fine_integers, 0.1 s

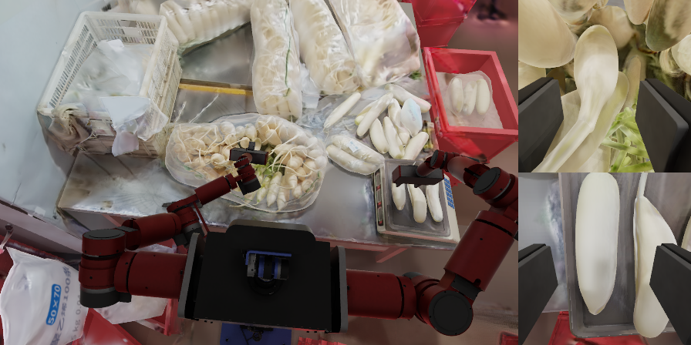R 465 -542 215, 17 -11 -98, -2 -99 11, 59. L 595 84 136, 63 -9 -78, -9 -100 4, 45. Camera -104 13 1317, 45 3 -89, 9 -100 1
46540,-54160,21486,30210,-168,2528,5864,59527,8363,13600,28947,-1053,10250,4526

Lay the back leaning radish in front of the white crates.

46541,-54158,21486,30207,-171,2555,5719,59945,8354,13215,28951,-1028,10264,4465
